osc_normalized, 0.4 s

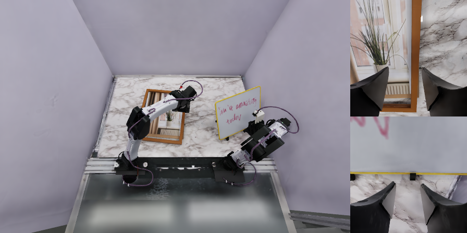R 221 -462 83, 66 30 -69, 41 -91 0, 45. L 341 -10 119, 49 -6 -87, -12 -99 0, 59. Camera -187 38 959, 49 -1 -87, 0 -100 1

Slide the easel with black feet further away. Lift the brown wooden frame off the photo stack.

[0.026, -0.044, -0.154, -0.011, -0.003, -0.012, 0.12, -0.001, -0.104, -0.206, -0.013, -0.013, 0.000, -0.13]
